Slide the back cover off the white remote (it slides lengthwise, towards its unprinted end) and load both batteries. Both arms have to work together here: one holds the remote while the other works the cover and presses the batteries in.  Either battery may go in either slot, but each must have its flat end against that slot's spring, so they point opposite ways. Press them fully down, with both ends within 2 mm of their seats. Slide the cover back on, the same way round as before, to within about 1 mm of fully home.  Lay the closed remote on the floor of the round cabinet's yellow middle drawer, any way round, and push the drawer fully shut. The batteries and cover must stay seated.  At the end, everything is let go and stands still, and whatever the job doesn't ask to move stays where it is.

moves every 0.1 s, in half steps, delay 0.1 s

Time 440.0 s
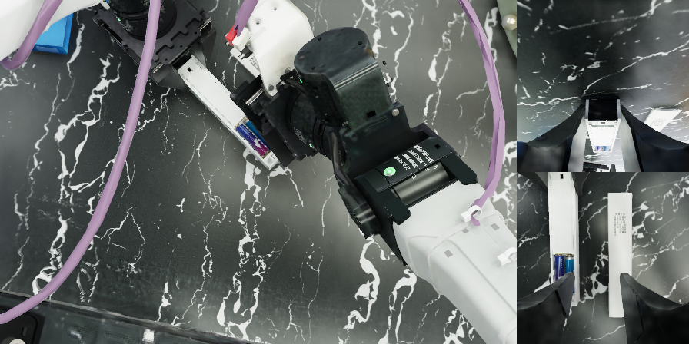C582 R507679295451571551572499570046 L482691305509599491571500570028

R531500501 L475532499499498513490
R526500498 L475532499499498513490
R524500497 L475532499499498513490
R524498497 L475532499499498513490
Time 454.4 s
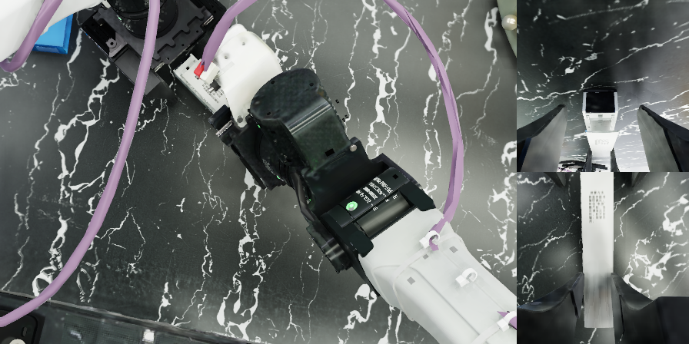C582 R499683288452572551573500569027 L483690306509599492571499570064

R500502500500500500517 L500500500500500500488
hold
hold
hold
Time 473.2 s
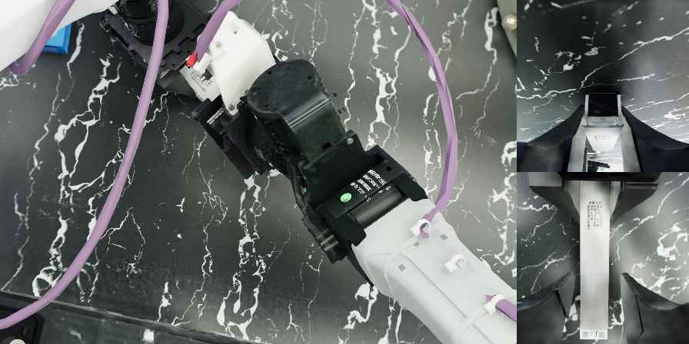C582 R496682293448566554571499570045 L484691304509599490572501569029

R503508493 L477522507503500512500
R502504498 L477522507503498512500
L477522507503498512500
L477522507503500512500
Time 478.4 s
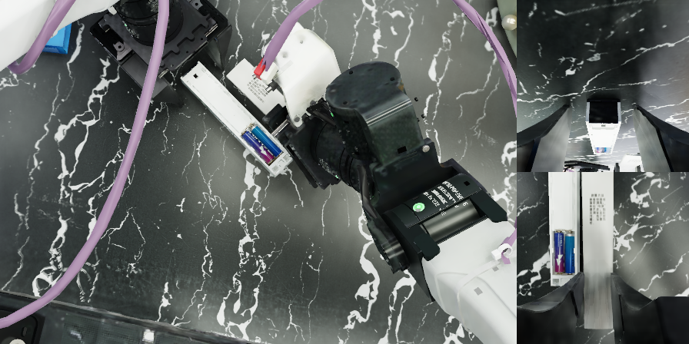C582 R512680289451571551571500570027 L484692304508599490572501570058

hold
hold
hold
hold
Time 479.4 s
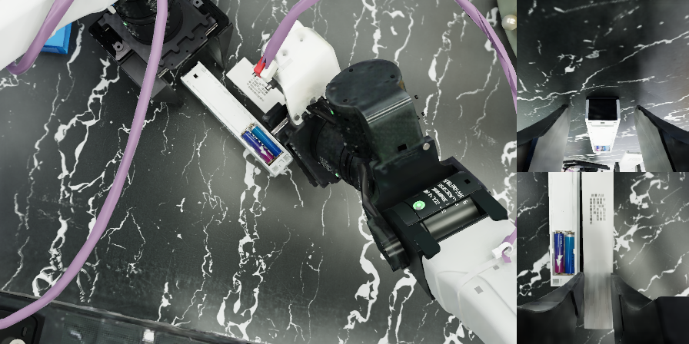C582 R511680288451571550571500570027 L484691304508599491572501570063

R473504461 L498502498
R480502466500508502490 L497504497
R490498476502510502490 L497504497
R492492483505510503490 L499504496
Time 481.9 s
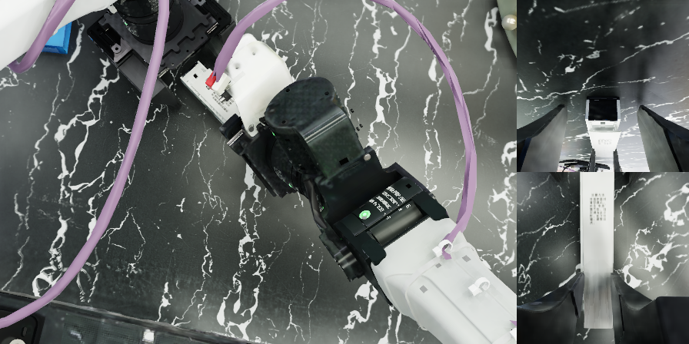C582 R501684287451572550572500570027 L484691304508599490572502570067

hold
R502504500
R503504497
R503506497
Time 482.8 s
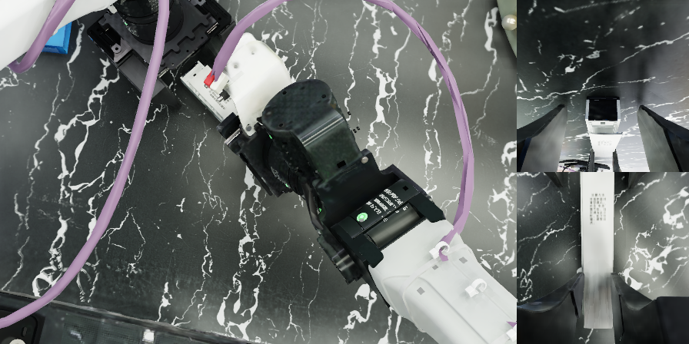C582 R501684287451571551573500569027 L484691304508599490572502570067

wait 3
R502500500500500498518 L500500500502500500485
R500500500500500498518 L500498500502500500485
R502500500500500498517 L500500500502500500488
hold
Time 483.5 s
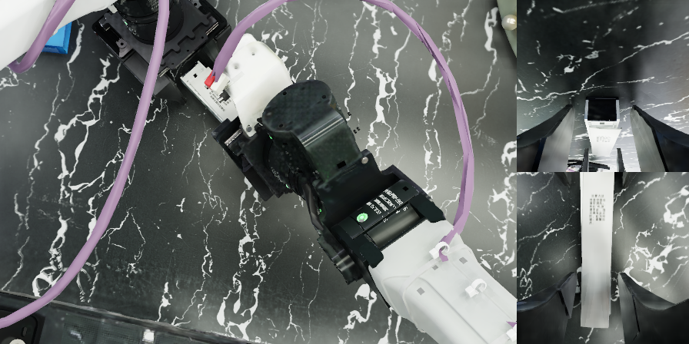C582 R501684287451571551573500569043 L484691304508599490572501570053

hold
hold
L495500497
L495500497
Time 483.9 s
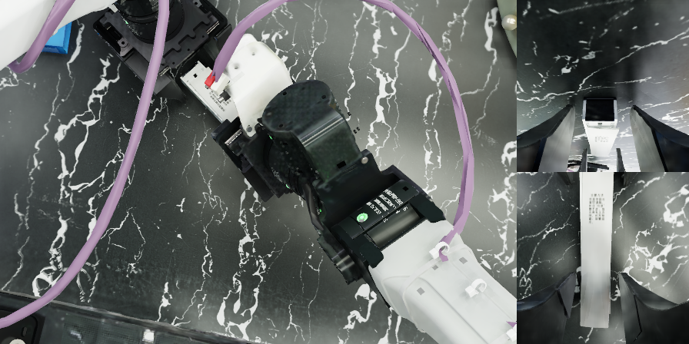C582 R501684287452571551573500569044 L484691304508599491572501570052

L497498497
R498504502 L500496498
R497510503 L500494500
R497516503 L500494500
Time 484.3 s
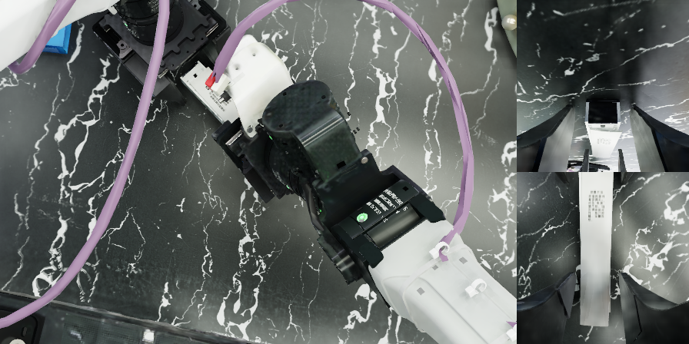C582 R502685286452572551573500568044 L484692304508599490572501570052

R495518505502498502500 L500494500
R495510505 L500494500
R495504507505496503500 L500496500
R495500505505498503500
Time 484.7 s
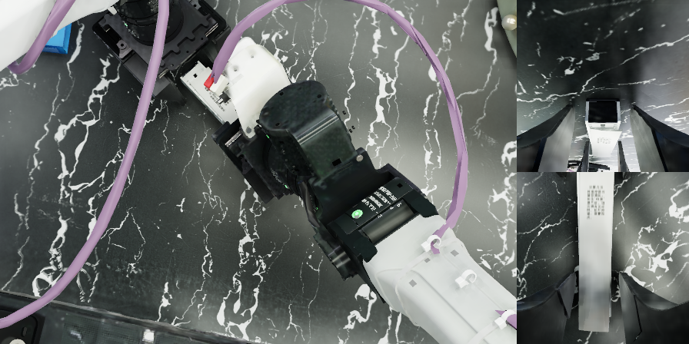C582 R502687286453573550573500568044 L484691304508599490572501570052

R497500505
R497500503
R497500503
R497500503
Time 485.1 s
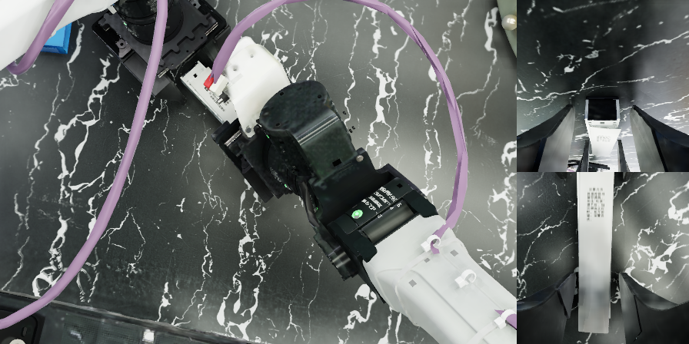C582 R501687287453572550573500569044 L484691304508599491572501570052

R498502502502498502482 L500500500498500500472
R498500500500498502482 L500500500498500500472
R500500500500498500486 L500500500498500500480
R500500500
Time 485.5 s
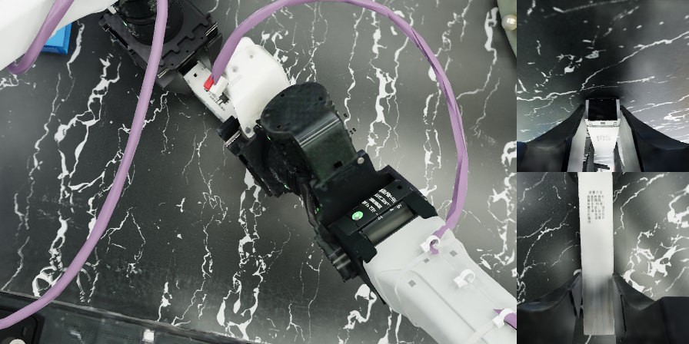C582 R501687287452571551572500569029 L484691304508599491572501570029

hold
hold
L500500500498500502506
hold
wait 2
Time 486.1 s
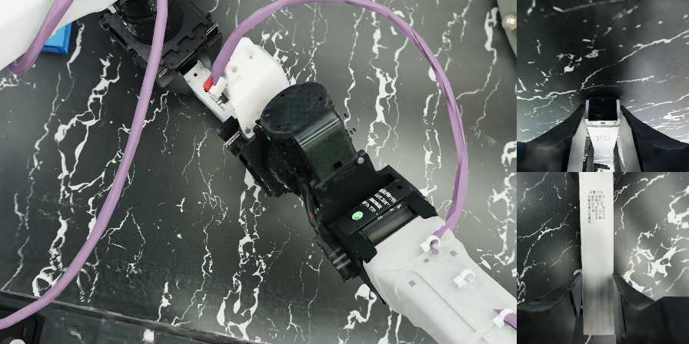C582 R501687287451571551572499569029 L484691304508599491572501570029

L498504498
L498504498
L500506498
L500506498
L500506498
L498506498
L498504498
L500504498
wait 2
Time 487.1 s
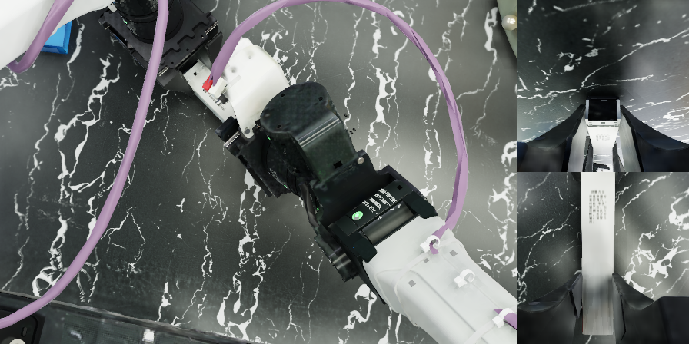C582 R501687287451571551572500570028 L484691304507599490572502570029

hold
hold
hold
R502500500500500500512 L492514500501500504500
R502498500500500500512 L485526499500500510500
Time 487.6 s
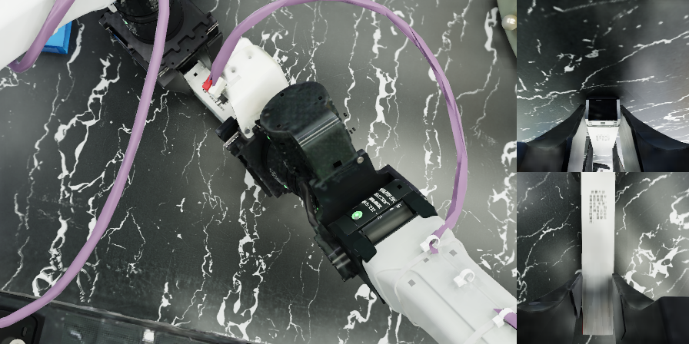C582 R501687287451571550572500570030 L484691304508599490572502570029

R500498500500500502510 L483530498500500510500
R497484503 L483528498500500510500
R495474505 L484528500500500510500
R495468505 L484528500500500510500
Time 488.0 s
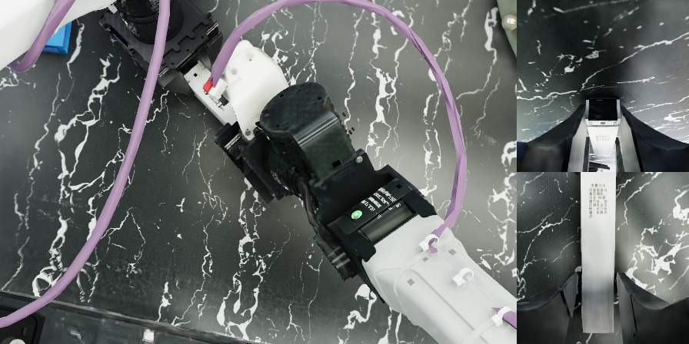C582 R501688286452573549572500570039 L484691304507599490572502570029

R493462506 L483528498500500510500
R492456508505500505500 L483528498500500510500
R490458509507500505500 L485528497500500510500
R492458508508500506500 L485526497500500510500
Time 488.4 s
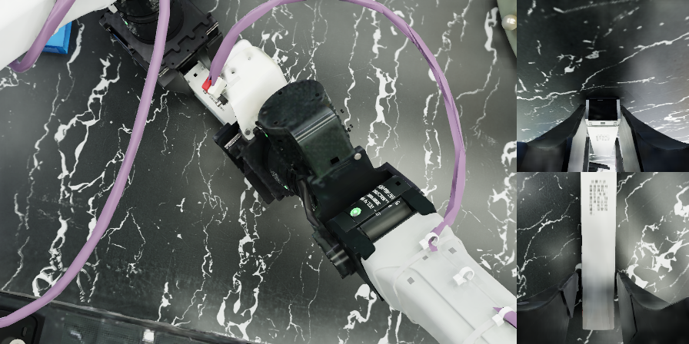C582 R502688286453574548572501570039 L484691304507599490572502570029

R492462510508500506500 L484526500500500510500
R494464512508500506500 L484526500500500510500
R492468510510500508500 L484526500500500510500
R490474510510500508500 L484526500500500510500
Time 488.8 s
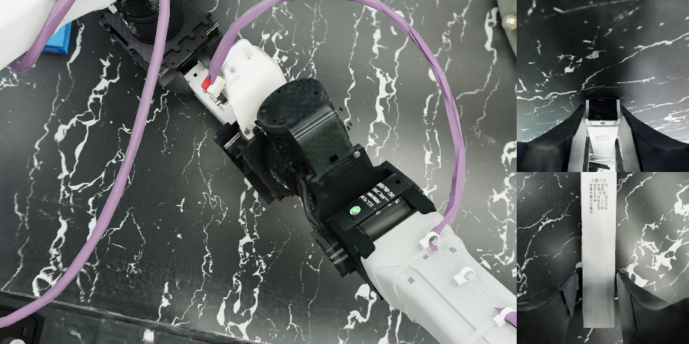C582 R502688285453575547572501570039 L484691304507599490572502570029

R490474510510500508500 L484526500500500510500
R490474510510500508500 L484526500500500510500
R492474510510500508500 L483526498500500510500
R490474510510500508500 L484526500500500510500
R492474512510500508500 L484526500500500510500
R492472512510500508500 L484526500500500510500
R492474510508500506500 L484526500500500510500
R493480506507500505500 L484526500500500510500
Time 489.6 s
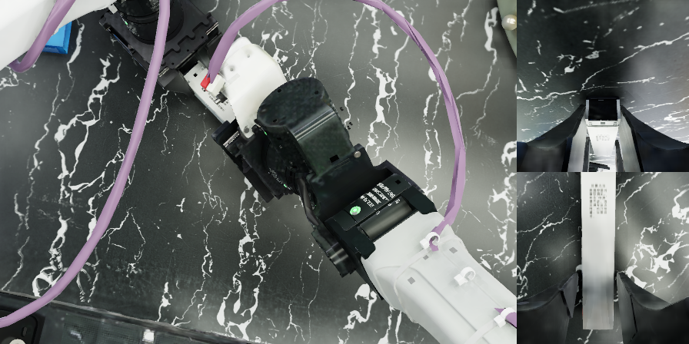C582 R501687286453574548572500570039 L484691304507599490572502570029

R496488501 L485526497500500510500
R500496500 L485526499500500510500
R503504497 L483526498500500510500
R505508495 L484526500500500510500
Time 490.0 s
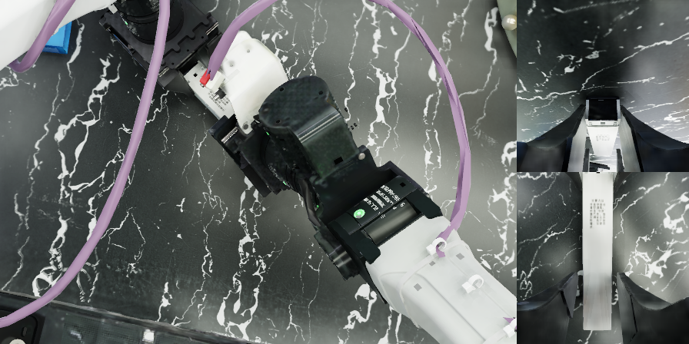C582 R500684288451571551572500570039 L484691304507599490572502570029

R503508495 L484526500500500510500
R503506497 L484526500500500510500
R504504499 L484526500500500510500
R504504499 L484526500500500510500
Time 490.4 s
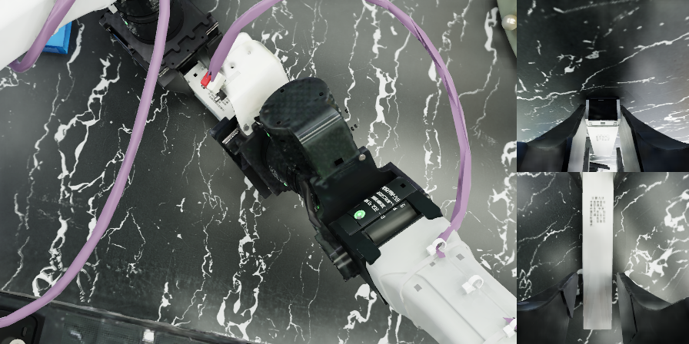C582 R501684287451571551572500570039 L484691304507599490572502570029

L484526500500500510500
R502504498 L484526500500500510500
L484526500500500510500
L484526500500500510500
L485526499500500510500
L485526499500500510500
R502504498 L483526498500500510500
R500504498 L484526500500500510500
R500504498 L484526500500500510500
L484526500500500510500
L484526500500500510500
L484526500500500510500
L485526497500500510500
L485526497500500510500
L483526498500500510500
L484526500500500510500
L484526500500500510500
R500502500498500500461 L484526500500500510500
R500504500498500500461 L484526500500500510500
R500502500498500500474 L484526500500500510500
R511510504 L483526496498502511500
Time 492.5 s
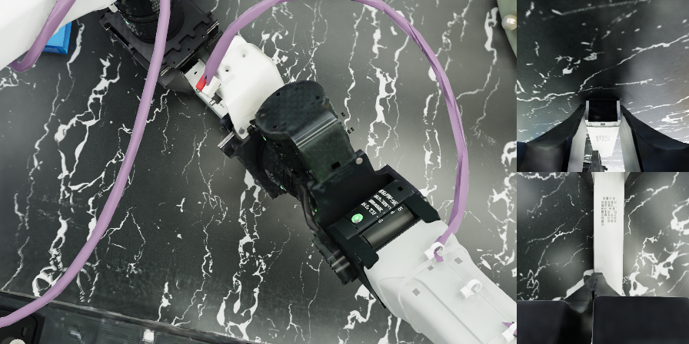C582 R499684286449570550571501571000 L484691304507599490571502570029

R509508504 L483524496500502510500
R507506503 L483524496500502510500
R505504503 L483524496500502510500
R502504502 L483524496500502510500
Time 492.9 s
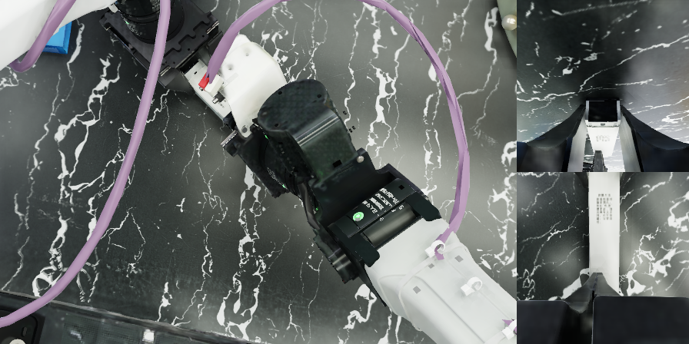C582 R500684287450571550571500570000 L484691304507599490571502570029

R502504500 L483524496500502510500
R502504500 L483524496500502510500
R502504500 L483524496498502511500
R502504500 L483524496500502510500
R502504500 L483524496500502510500
L483524496500502510500
R497502505502500500500 L484524493498502509490
R492498508502500502500 L487524489496502509490
R489496513505500503500 L488524484494504508490
R485494514505498505500 L492524481493504506490
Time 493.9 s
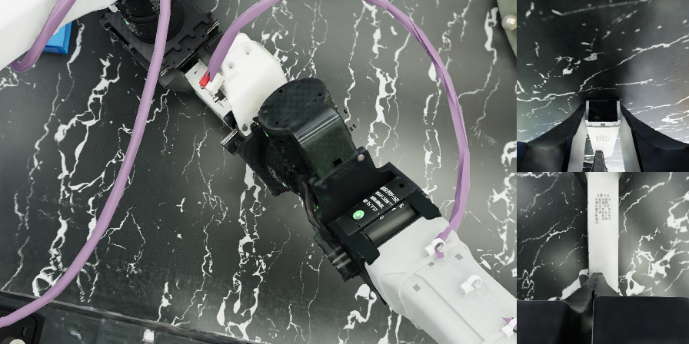C582 R500684287450571550571501570000 L484691304507599490571502570028

R481492517507498505500 L493526477491504506490
R480490519508498506500 L496526472489504505490
R478490519510498506500 L497526470489504505490
R478488519510498508500 L498526466486506503490
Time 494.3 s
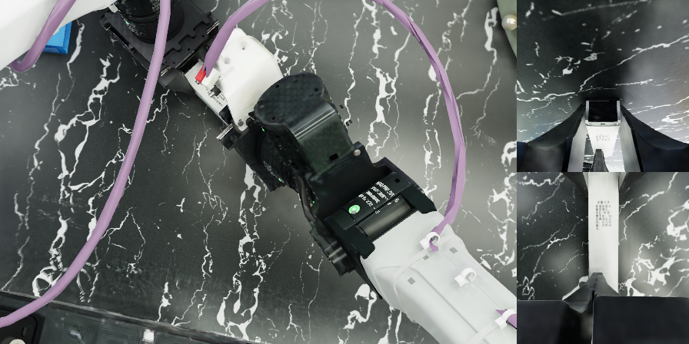C582 R498684289449569551571501571000 L484691304507599490571502570028

R481488517510500506500 L498526466486506503490
R479486517510500506500 L502526463486506503490
R480484519510500506500 L503526458484506502490
R479484517510500506500 L503526458484506502490
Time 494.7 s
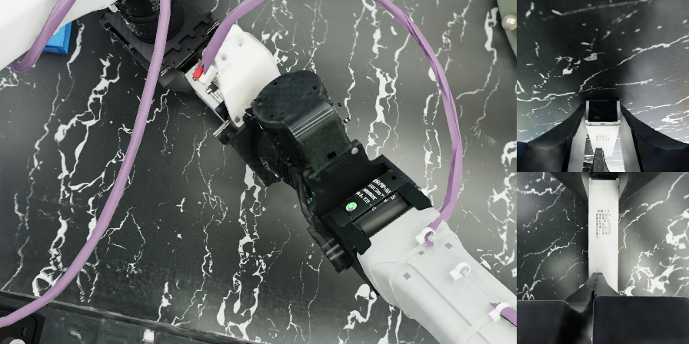C582 R497684290448568552571501571000 L484691304507599490571502570028

R482484512507500505500 L503526458484506502490
R485484507507498505500 L503526458484506504490
R485484507505498505500 L501528459484506504490
R485484505505498505500 L501528459484506504490
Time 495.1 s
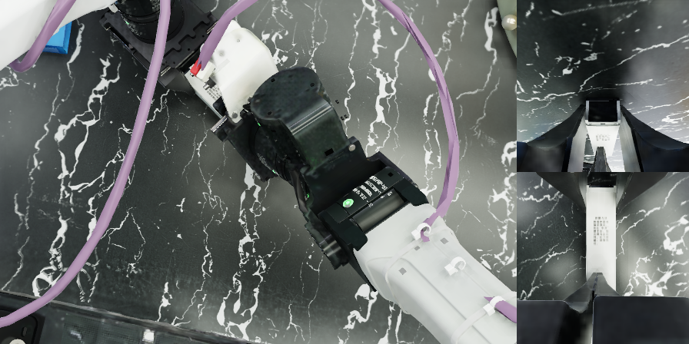C582 R496684291447567553571500571000 L484691304507599490571502570028

R485484505505498505500 L503526458484506504490
R485484505505498505500 L503526458484506504490
R487484505505498505500 L503526458484506504490
R489484505505500503500 L503526458484506504490
R491486506 L503526458484506502490
R493486506 L503526458484506502490
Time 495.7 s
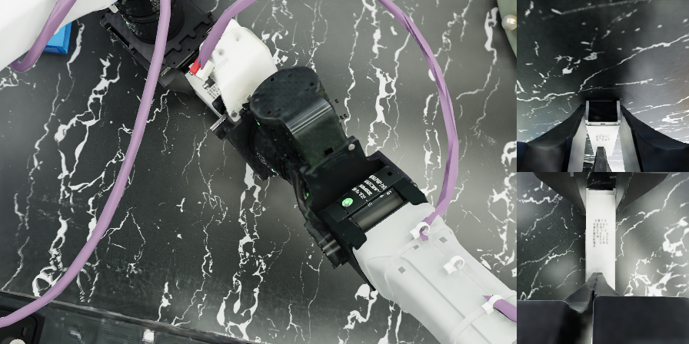C582 R496684292447566553571500570000 L484691304507599490571502570028

R493486506 L501526461484506504490
R492490502 L499526461484506504490
R494490501 L499526461484506504490
R494492501 L501526461484506504490
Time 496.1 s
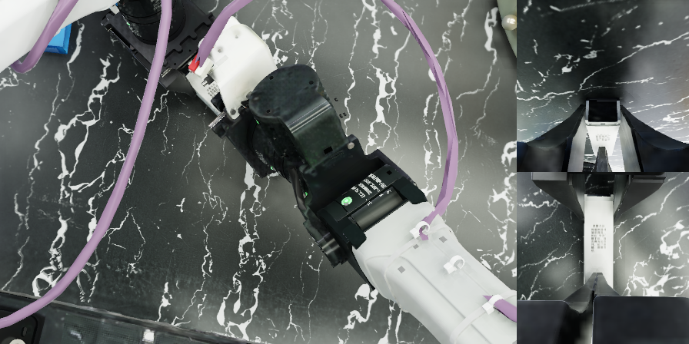C582 R496683292447566554571499570000 L484691304508599490571502570028

R496494501 L501526461484506504490
R498494500 L499526461484506504490
L499526461484506504490
L499526461484506504490
